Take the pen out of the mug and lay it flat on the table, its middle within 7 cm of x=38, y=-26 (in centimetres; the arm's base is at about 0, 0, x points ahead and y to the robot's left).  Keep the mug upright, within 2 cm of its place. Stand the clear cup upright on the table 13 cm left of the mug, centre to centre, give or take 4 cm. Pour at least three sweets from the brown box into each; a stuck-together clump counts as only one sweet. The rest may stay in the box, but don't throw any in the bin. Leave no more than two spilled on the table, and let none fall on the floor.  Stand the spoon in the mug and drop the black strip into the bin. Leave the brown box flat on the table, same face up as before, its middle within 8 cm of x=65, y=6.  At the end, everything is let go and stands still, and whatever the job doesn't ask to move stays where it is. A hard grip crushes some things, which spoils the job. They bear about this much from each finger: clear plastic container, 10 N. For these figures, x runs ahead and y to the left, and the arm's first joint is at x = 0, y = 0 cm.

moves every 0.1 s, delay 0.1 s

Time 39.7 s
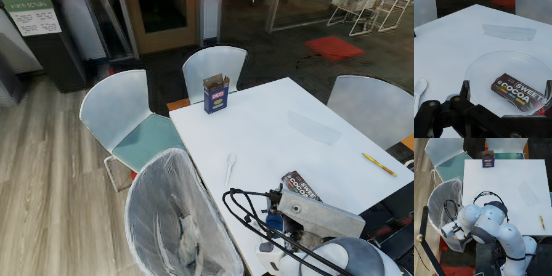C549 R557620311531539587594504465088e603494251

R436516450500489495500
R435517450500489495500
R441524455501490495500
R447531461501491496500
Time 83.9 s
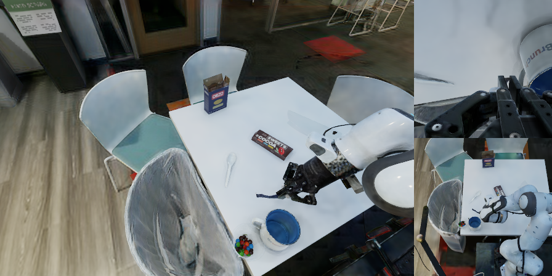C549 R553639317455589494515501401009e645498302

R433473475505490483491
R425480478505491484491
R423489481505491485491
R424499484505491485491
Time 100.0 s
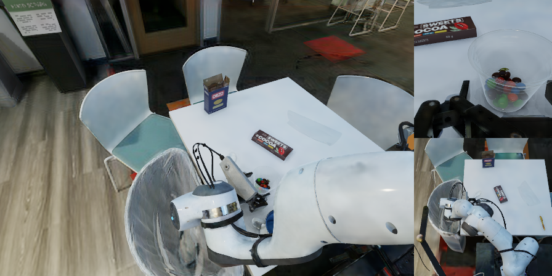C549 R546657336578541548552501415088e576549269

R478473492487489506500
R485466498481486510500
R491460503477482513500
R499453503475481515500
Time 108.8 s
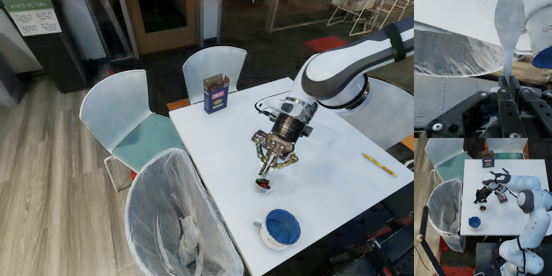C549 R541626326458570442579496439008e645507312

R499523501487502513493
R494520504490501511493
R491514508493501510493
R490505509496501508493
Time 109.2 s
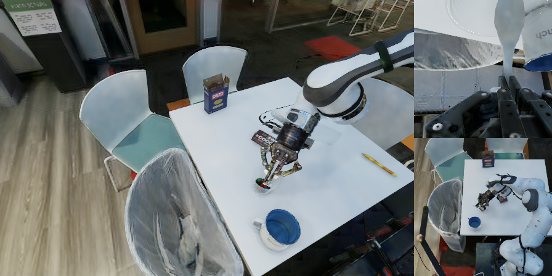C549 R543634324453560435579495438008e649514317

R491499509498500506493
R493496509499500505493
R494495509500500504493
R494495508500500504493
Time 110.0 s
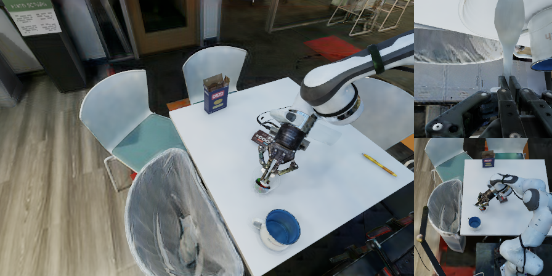C549 R541633326450557435578498438008e649517319

R499502500
R499502499
hold
hold
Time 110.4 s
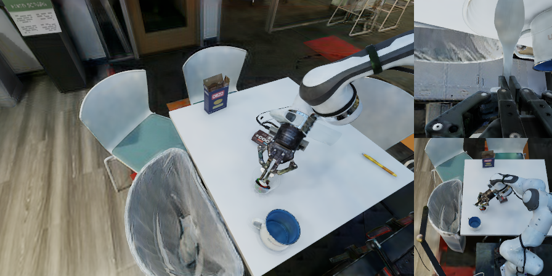C549 R541634326449556435579499438008e649518319

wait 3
R501502501
R501504501499500500493
R501506501
R501508501
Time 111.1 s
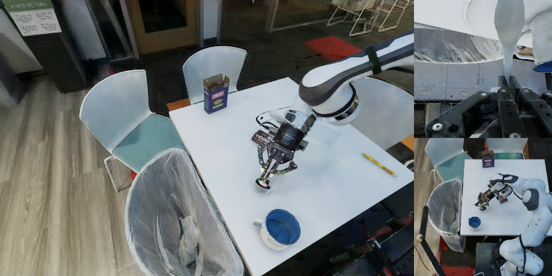C549 R541634326449556435578499438008e649518319

R500509501
R500510501500500500493
R500511501501500499493
R500511501503499498493
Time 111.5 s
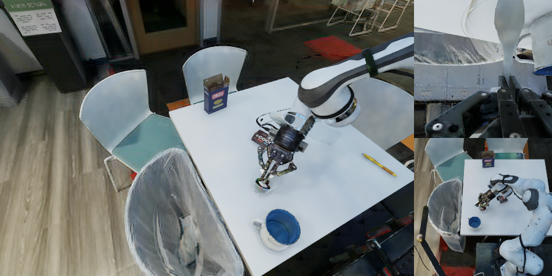C549 R542637326449555434578498438008e648520320

R500512502504499497493
R500512503506499497493
R501513504507500496493
R502514504508500495493
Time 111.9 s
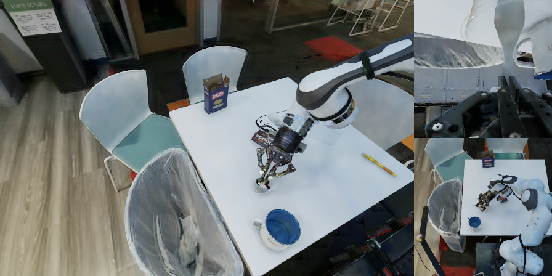C549 R541639327450557435578498438008e647520320

R504513504509499494493
R506512504510499493493
R508510504510499492493
R509507504509500491493
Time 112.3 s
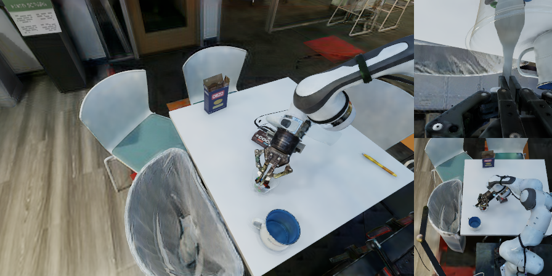C549 R540641328451561438578500438008e645520320

R510505502508500492493
R510503501506500493493
R510502499505500494493
R510502499504500495493
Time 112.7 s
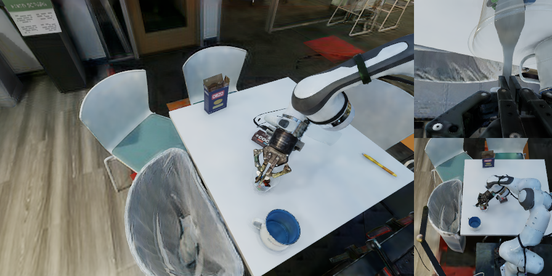C549 R540642329453565440579500438008e643519319

R510503498504501495493
R509502498503501496493
R507501497502500497493
R505500498
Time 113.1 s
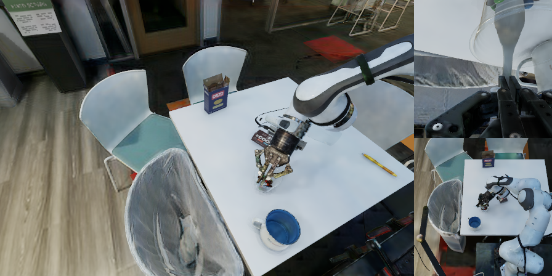C549 R543643329456569443578499438008e643517318

hold
hold
R498500501
R498500501
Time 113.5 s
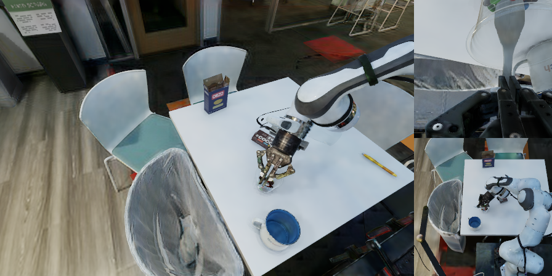C549 R543643329456570443578498438008e643516317

R498500501
R498500501
R498500501
R498500501
R498500501
R498500501
R497500501
R497500501
R497500500
R497500500
R497500500
R497500500
R498500500
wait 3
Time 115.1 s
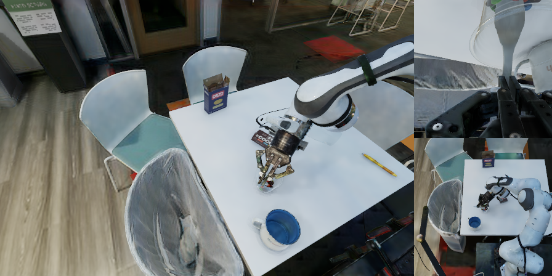C549 R543643329456569443578498438008e643516318

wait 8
R502499500
R504498502
R505497503
R506497504
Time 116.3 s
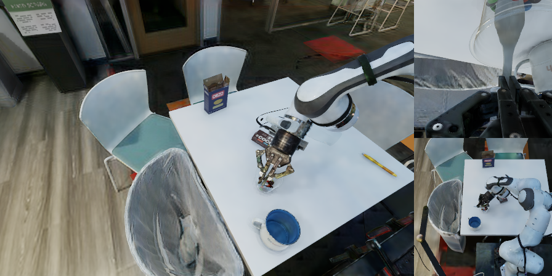C549 R543643329456569443578498438008e644516318

R505497503503500498493
R504497501504500497493
R503497500506500496493
R504497500507500494493
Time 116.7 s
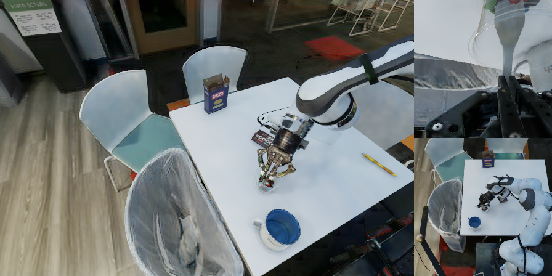C549 R544643330456569443579499438008e644516318

R504498498509501492493
R504499496511501490493
R503500495513502489493
R504500494514502488493
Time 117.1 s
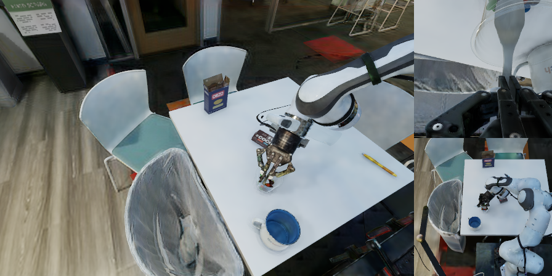C549 R543642329459574447579500439008e642513316

R506500496511502490493
R509500499508502492493
R510500502506502494493
R510501504505502495493
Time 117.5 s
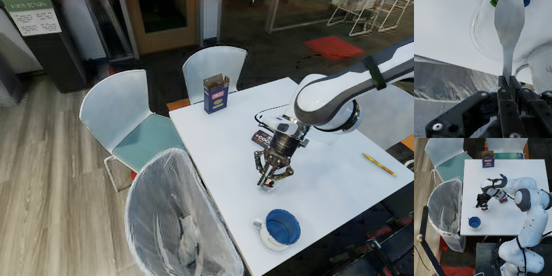C549 R542642327463579451580500439008e639510313

R509501504504502495493
R507501502504502496493
R505500501504502496493
R503499500503501497493
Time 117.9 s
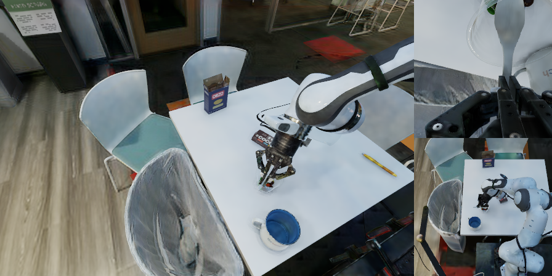C549 R544643328464581453579499438008e639508311

R502499499
hold
hold
hold
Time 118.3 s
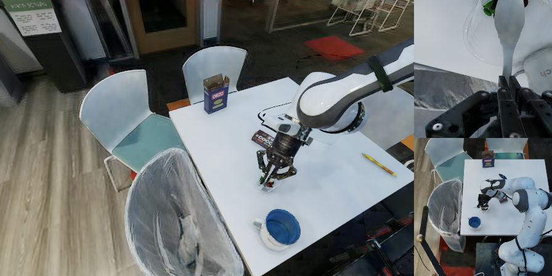C549 R545642328466583455579499438008e638506310

hold
R498501500
R498501500
R498501500
R498501500
R498501500
R498501500
R498501500
R498500500
R497500501
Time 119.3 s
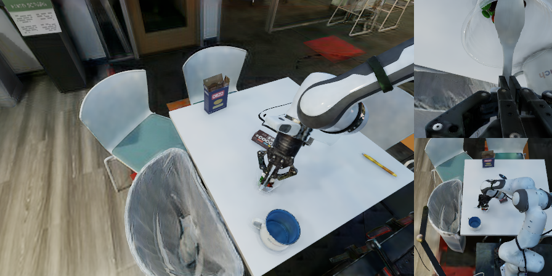C549 R545642328466583455578498438008e638506310

R497499501
R497499502
R498499502
R498499501
hold
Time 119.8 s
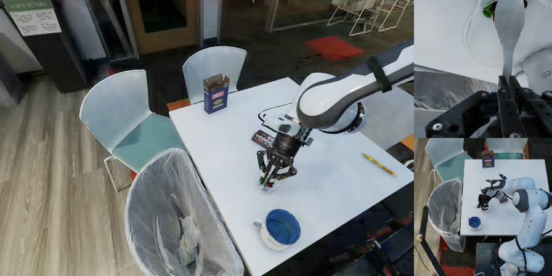C549 R545643328466582455578499438008e638507310

hold
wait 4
R500496500497500502493
R500493499494500505493
R500491499492500506493
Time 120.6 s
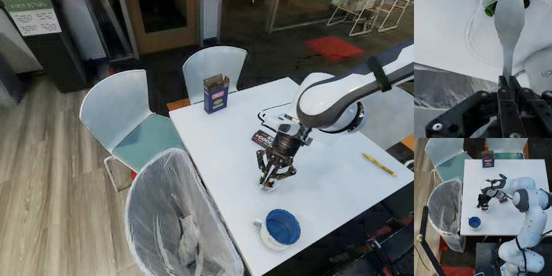C549 R544642328465582454579499438008e639508311

R500490499489501507493
R499489499488501508493
R498490498489500507493
R497489498487500509493
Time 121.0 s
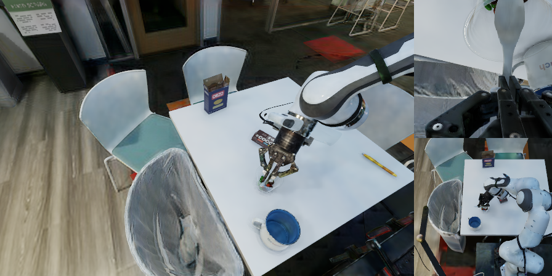C549 R545639329459575447578499438008e643510314

R497489498485500511493
R497491498488500509493
R498491500486500510493
R498491499485500511493
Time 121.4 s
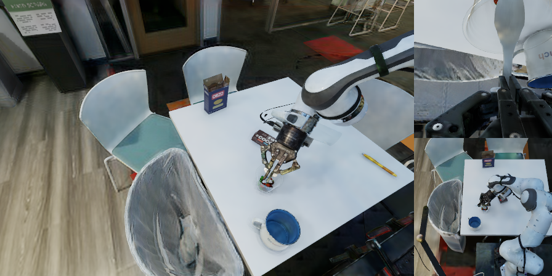C549 R545637329453565440578499438008e648515317

R497489499483500513493
R497490501481500514493
R498496501485500511493
R497502502489501508493
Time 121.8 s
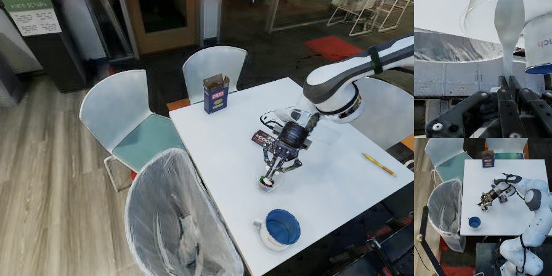C549 R546635329448551432579499438008e652521321

R496504500493500505493
R495504498495500503493
R497504498496499502493
R498503498496499502493
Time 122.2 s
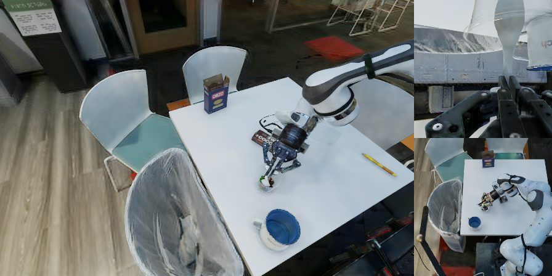C549 R546637330444544430578499437008e655528324

R499505497498499500493
R499507497501499498493
R500509496503499496493
R500511496506499494493
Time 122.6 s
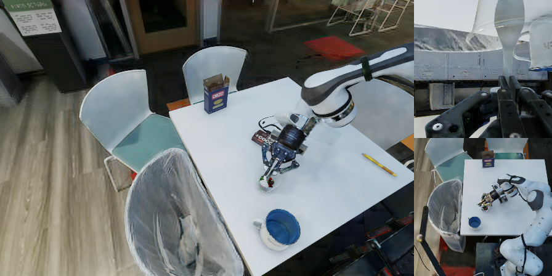C549 R545638330443542429578499437008e654530325

R500513495508499492493
R502514493510498490493
R505513492511498488493
R507514494514498486493
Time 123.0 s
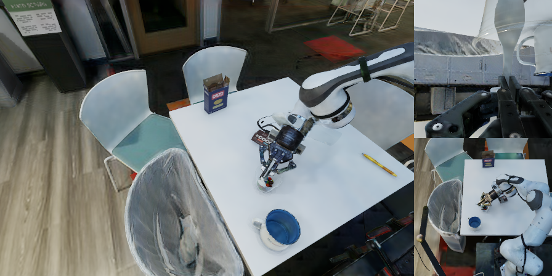C549 R543639331444547432578501437008e653528324

R509516495515498484493
R511516497515499484493
R514516498515499484493
R516515501513499485493
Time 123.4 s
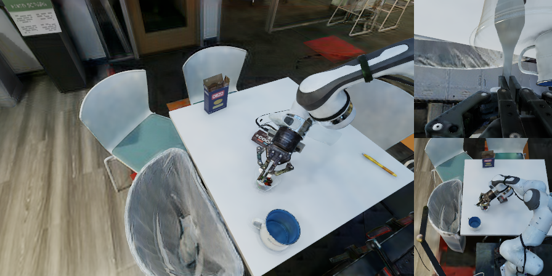C549 R541641330448558437578502437008e649523322

R518513502511499487493
R517510502508500489493
R516507499506500491493
R514505498504500492493
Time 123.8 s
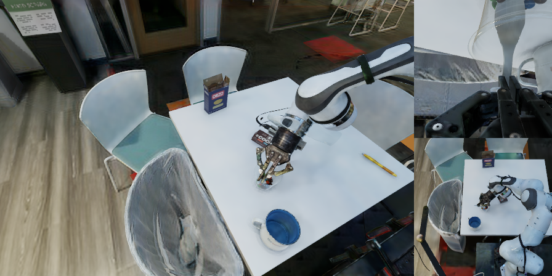C549 R543643331452565441578502438008e647520320

R513505497504500493493
R512504497503500493493
R512504497503500493493
R510503497503500494493
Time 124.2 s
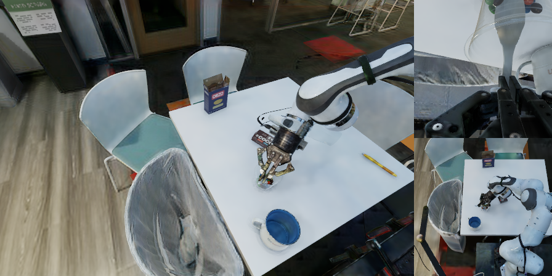C549 R544644331453566442578501438008e646519320

R507501497502500495493
R503500498
hold
hold
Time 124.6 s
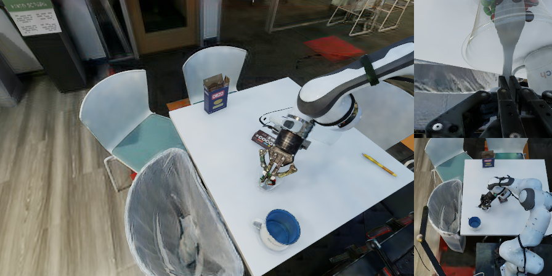C549 R546644330457570444578498438008e645516318

hold
hold
hold
hold
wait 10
